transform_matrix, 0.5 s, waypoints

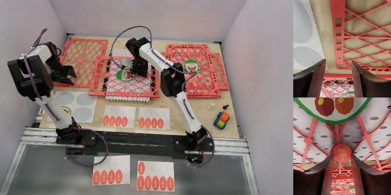R 404 -29 57, 6 4 -100, 100 4 6, 32. L 325 395 62, -1 -1 -100, 100 0 -1, 49. Camera -180 -47 867, 46 0 -89, 5 -100 2
right matrix: -0.041 0.998 0.057 0.404 0.999 0.039 0.036 -0.029 0.034 0.059 -0.998 0.057; gripper: 0.032
left matrix: -0.004 1.000 -0.006 0.325 1.000 0.004 -0.015 0.395 -0.015 -0.006 -1.000 0.062; gripper: 0.049

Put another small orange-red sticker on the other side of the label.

right matrix: -0.044 0.997 0.059 0.403 0.998 0.042 0.039 -0.029 0.037 0.060 -0.998 0.062; gripper: 0.022
left matrix: -0.004 1.000 -0.002 0.327 1.000 0.004 -0.007 0.397 -0.007 -0.002 -1.000 0.064; gripper: 0.048
